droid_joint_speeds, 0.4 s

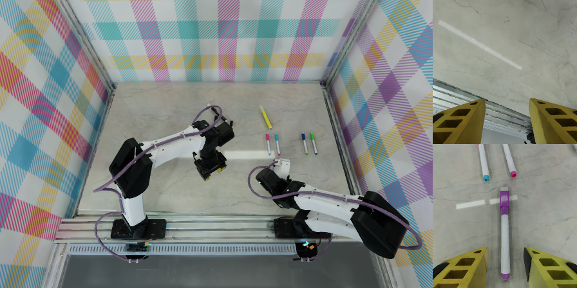R joints 48 59 13 -16 37 50, 204 -232 34, 69 -15 -71, -19 -98 1, 33. L joints -51 106 82 -68 10 -85, 189 25 102, -16 -10 -98, 56 -83 -1, 42. Camera -169 1 952, 50 1 -87, 0 -100 -1

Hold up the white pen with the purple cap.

[-0.01, 0.19, -0.10, 0.29, -0.02, -0.01, 0.63, 0.00, 0.00, 0.00, 0.00, 0.00, 0.00, 0.53]
